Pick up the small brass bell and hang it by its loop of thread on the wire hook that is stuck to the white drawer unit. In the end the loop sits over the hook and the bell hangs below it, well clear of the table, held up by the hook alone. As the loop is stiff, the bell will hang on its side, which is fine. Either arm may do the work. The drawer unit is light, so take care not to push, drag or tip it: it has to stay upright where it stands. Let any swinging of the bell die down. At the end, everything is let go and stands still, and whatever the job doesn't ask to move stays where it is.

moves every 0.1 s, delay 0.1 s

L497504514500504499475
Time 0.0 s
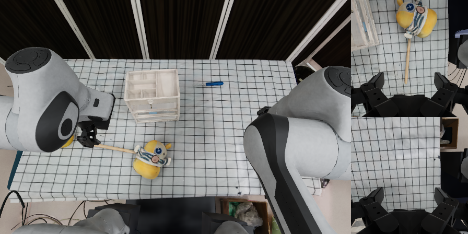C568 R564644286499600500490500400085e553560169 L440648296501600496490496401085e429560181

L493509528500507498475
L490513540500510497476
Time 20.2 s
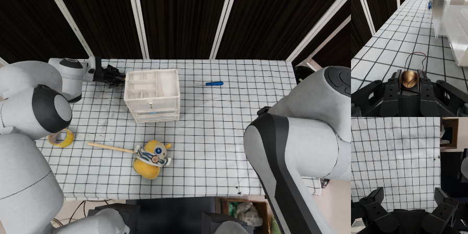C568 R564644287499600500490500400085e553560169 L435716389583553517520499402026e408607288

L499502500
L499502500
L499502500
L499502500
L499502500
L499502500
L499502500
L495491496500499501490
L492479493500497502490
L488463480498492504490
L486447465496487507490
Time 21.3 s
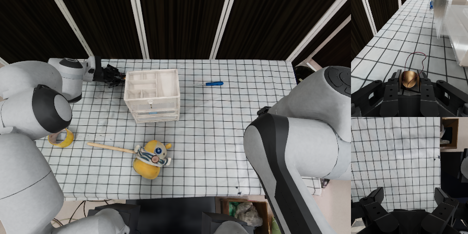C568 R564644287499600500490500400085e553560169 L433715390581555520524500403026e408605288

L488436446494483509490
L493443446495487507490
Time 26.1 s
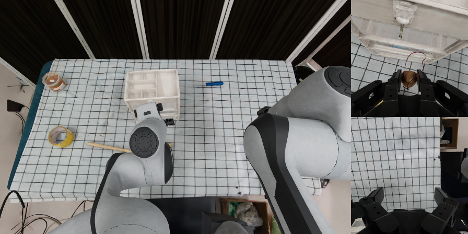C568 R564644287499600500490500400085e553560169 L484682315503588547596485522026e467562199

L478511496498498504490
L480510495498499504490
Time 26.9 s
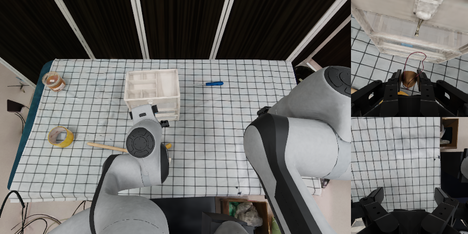C568 R564644287499600500490500400085e553560169 L478685313499589545596489524026e468562200

hold
hold
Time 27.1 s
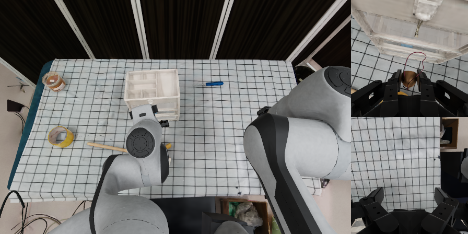C568 R564644287499600500490500400085e553560169 L478685314499589545596489524026e468562200

hold
hold
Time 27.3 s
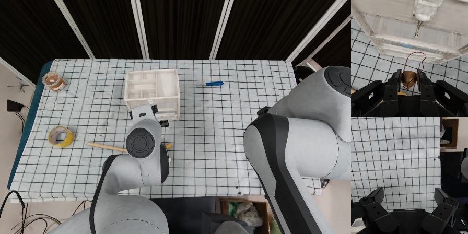C568 R564644287499600500490500400085e553560169 L478684314499589546596489524026e468562200

L500500503
L498500506
L497500510
L496500512
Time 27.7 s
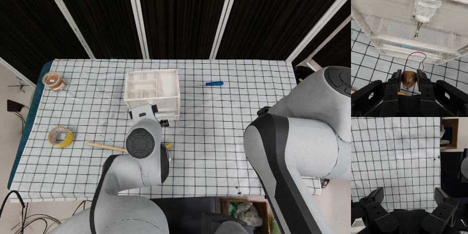C568 R564644287499600500490500400085e553560169 L478684314499589546596489524026e468562200

L497501515
L500501516
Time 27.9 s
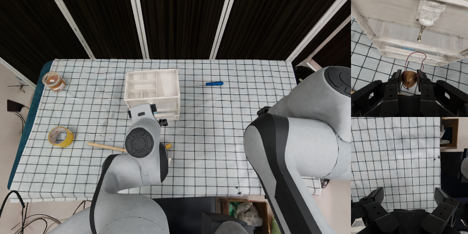C568 R564644287499600500490500400085e553560169 L476684315498588547596490524026e469562201

L503501518
L504501518498501498490
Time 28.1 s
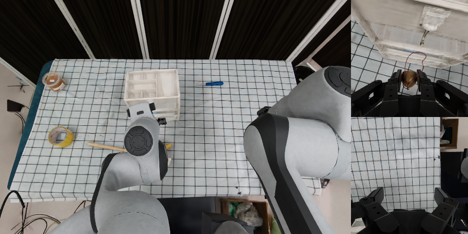C568 R564644287499600500490500400085e553560169 L475684317497588547596490525026e469562202

L505501515498502498490
L505503513498502498490
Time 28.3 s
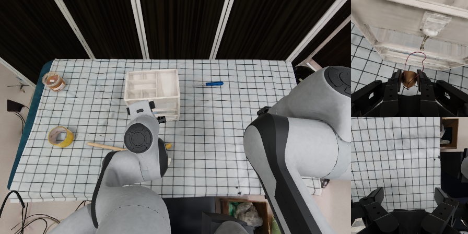C568 R564644287499600500490500400085e553560169 L475684318497588547596490525026e469562204

L506505512e497496523
L506506510e497497522
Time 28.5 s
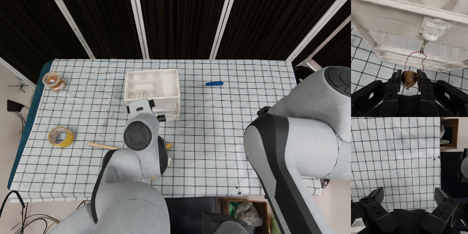C568 R564644287499600500490500400085e553560169 L475685319497588547596490524026e469562206

L506507510
L506507508
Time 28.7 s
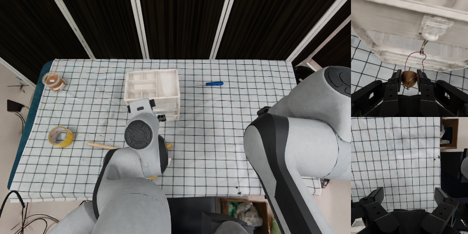C568 R564644287499600500490500400085e553560169 L475686320497589546597491524026e470562208

L506507507499500497490
L506504506499500497490
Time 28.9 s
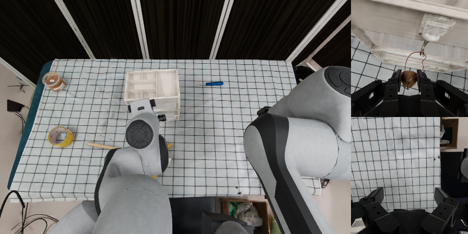C568 R564644287499600500490500400085e553560169 L475687321497588547597491523026e470562211

L505502505498500497490
L504501504498500497490
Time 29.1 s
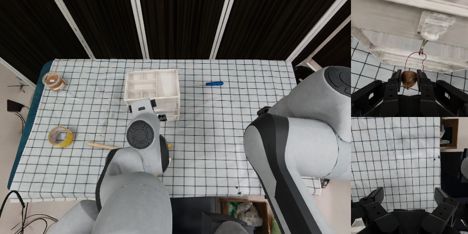C568 R564644287499600500490500400085e553560169 L475688321497588547597491524026e470562212

L504501504498500497490
L504501504498500497490
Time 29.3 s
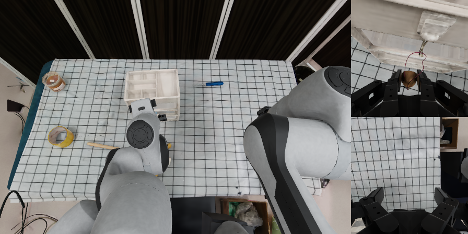C568 R564644287499600500490500400085e553560169 L475688321497588547597491524026e470562212

L504501503498500497490
L504501502
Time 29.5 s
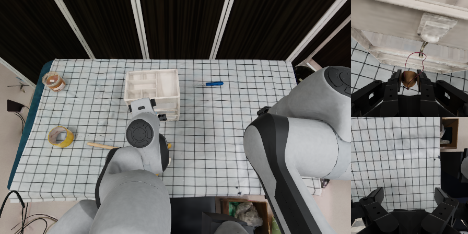C568 R564644287499600500490500400085e553560169 L475688322498589546597490524026e469561213

L503501501
L502501500
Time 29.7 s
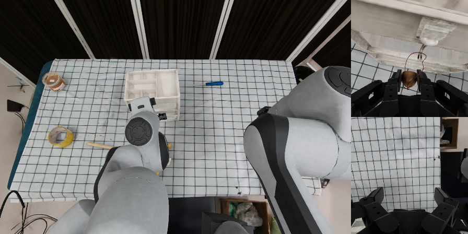C568 R564644287499600500490500400085e553560169 L476688322499589546596489524026e468561214

hold
hold
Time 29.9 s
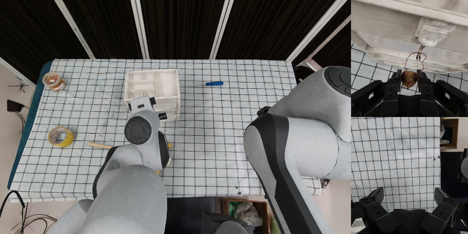C568 R564644287499600500490500400085e553560169 L476688322500589545596488524026e467560215

hold
hold
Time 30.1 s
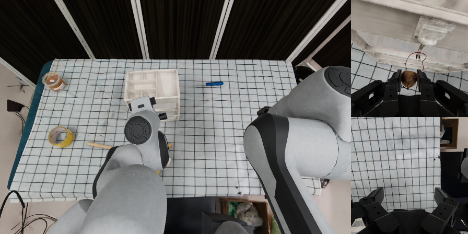C568 R564644287499600500490500400085e553560169 L476688322500589545596488524026e467560215

hold
L499501500
L499502500
L498502500501500501529
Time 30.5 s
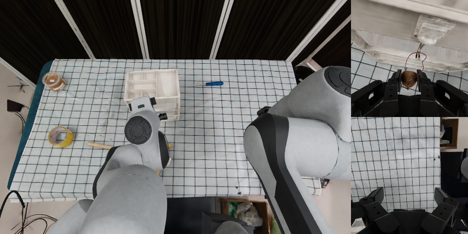C568 R564644287499600500490500400085e553560169 L477688322500590544596488524026e468560215

L498501501501500501529
L498499502501500501529
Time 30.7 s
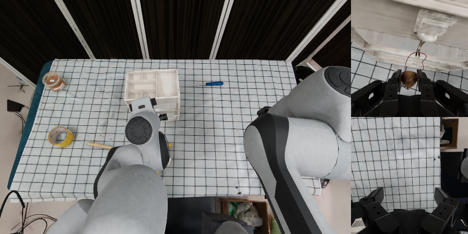C568 R564644287499600500490500400085e553560169 L477689321500590544596488524030e468561215

L498498502502500501521
L498498502502500501508
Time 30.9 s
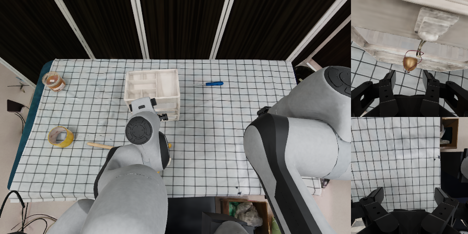C568 R564644287499600500490500400085e553560169 L476689321500590544596488524051e468561215

L498498502
L498499501
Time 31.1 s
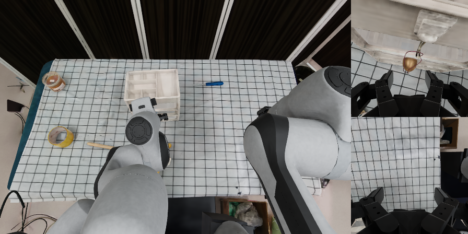C568 R564644287499600500490500400085e553560169 L476689322500589545597489524055e468561215

hold
hold
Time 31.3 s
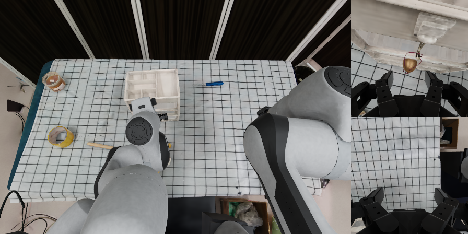C568 R564644287499600500490500400085e553560169 L476688322499589545597489524055e468561215

hold
hold
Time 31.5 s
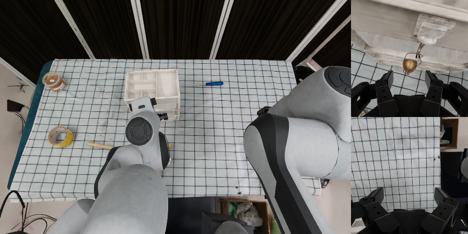C568 R564644287499600500490500400085e553560169 L476688322499589546597489524055e468561215

hold
L500491492499500500500
L500480485498500500500
L501472476495501499500
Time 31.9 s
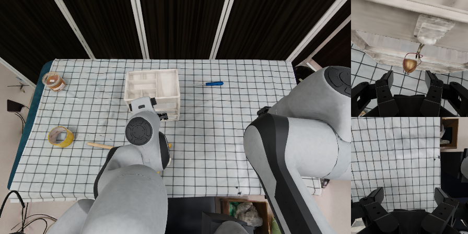C568 R564644287499600500490500400085e553560169 L476687321501590544596487524055e467560213

L501466471495501500500
L500462469495501501500
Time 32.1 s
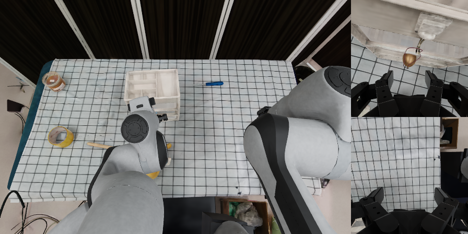C568 R564644287499600500490500400085e553560169 L477685317504592539596486523055e466561205

L499461467494500502500
L497469476497499502500e510531427
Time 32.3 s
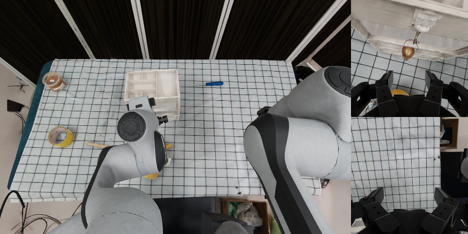C568 R564644287499600500490500400085e553560169 L478682314505593536597486522055e467562198

L496477484500498502500
L496486491501497502500
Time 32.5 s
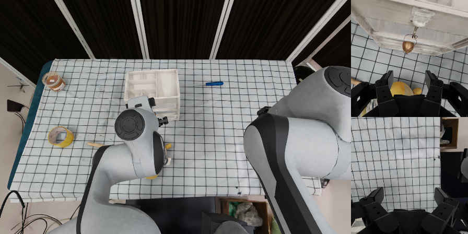C568 R564644287499600500490500400085e553560169 L478678311504594534597488521055e468566189

L498492493500497501500
L500494494
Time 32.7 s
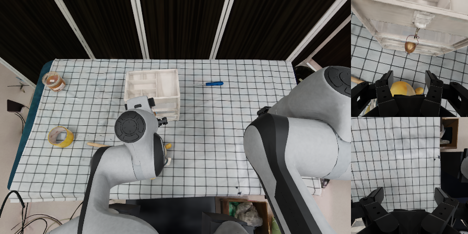C568 R564644287499600500490500400085e553560169 L477676311503594535597489522055e469568186

L501495494
L501494495
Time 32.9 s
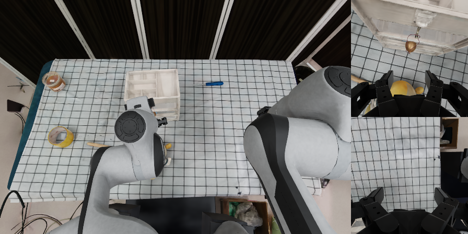C568 R564644287499600500490500400085e553560169 L477677310503594534597489523055e470568185

L501494496
L500495497
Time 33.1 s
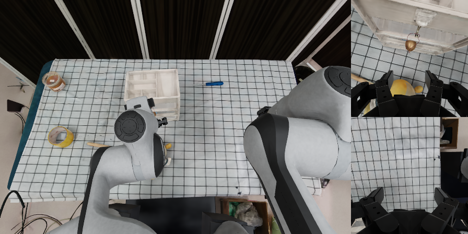C568 R564644287499600500490500400085e553560169 L477676310503594534596488524055e470569184

L499497498
hold
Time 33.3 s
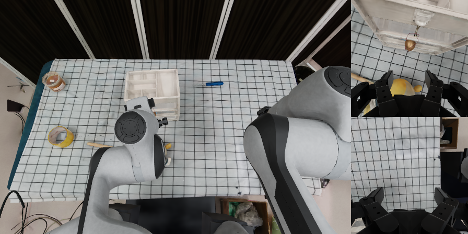C568 R564644287499600500490500400085e553560169 L478675309503594534596489524055e470570182

hold
hold
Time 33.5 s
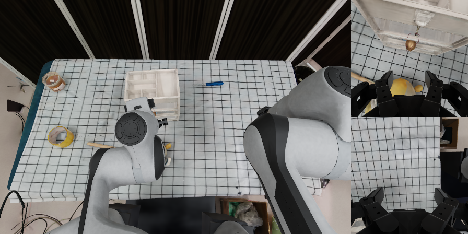C568 R564644287499600500490500400085e553560169 L477675309502594535597489524055e470570181

L500502501
L501502501
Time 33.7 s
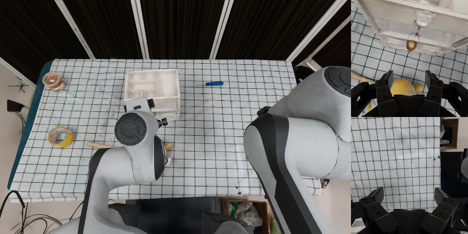C568 R564644286499600500490500400085e553560169 L477675309502594535597489524055e470570181

L501502501
L501502501
L501502501
L501502501
L501502501
L501502501
L501501501
L501501501
L501501501
L501501501
L501501502
L501500502
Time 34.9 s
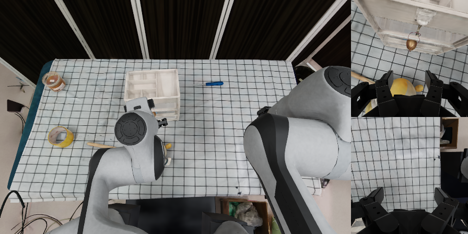C568 R564644287499600500490500400085e553560169 L477675309502594534597489524055e470570182

L501499502
L501498503
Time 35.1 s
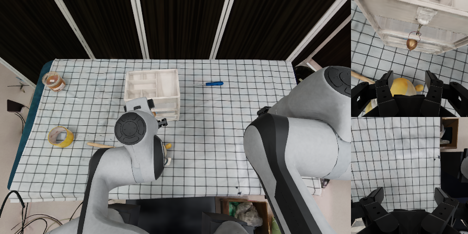C568 R564644287499600500490500400085e553560169 L477675309502594534596489524055e470570182

L501498503
L502498503
L502498502
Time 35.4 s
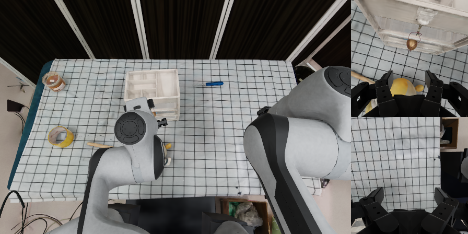C568 R564644287499600500490500400085e553560169 L477675309502594534596489524055e470570182

hold
hold
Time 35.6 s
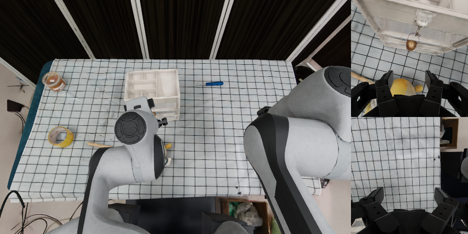C568 R564644287499600500490500400085e553560169 L477675309502594534596489524055e470570182

hold
hold
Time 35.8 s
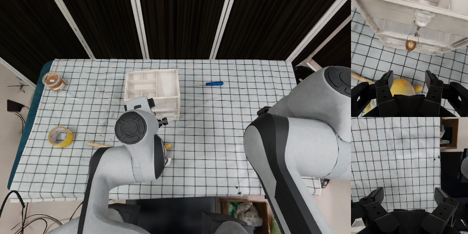C568 R564644287499600500490500400085e553560169 L477675309502594534596489524055e470570182

hold
hold
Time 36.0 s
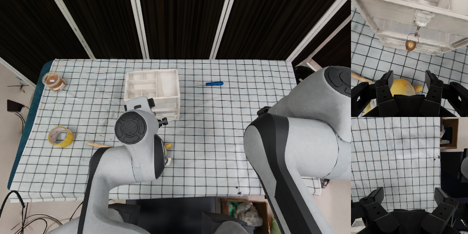C568 R564644287499600500490500400085e553560169 L477675309502594534596489524055e470570182

hold
hold
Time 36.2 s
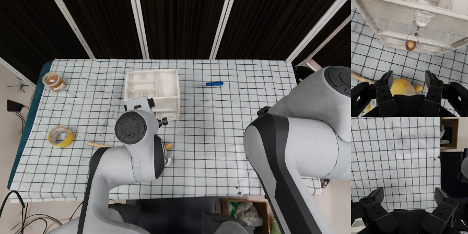C568 R564644286499600500490500400085e553560169 L477675309502594534597489524055e470570182

hold
hold
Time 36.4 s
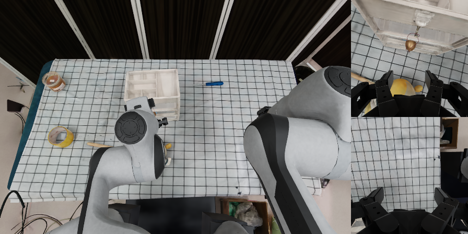C568 R564644287499600500490500400085e553560169 L477675309502594534597489524055e470570182

hold
hold
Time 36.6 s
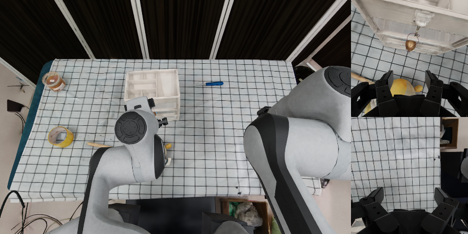C568 R564644287499600500490500400085e553560169 L477675309502594534597489524055e470570182

hold
hold
